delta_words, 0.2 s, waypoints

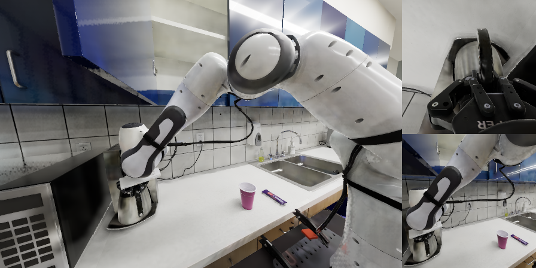R -323 336 495, -22 94 26, -76 0 -65, 32. Camera 497, 0 13 99, 100 4 0

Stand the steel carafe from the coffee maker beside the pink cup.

R up 2 away 2 tipaway 0 close 32
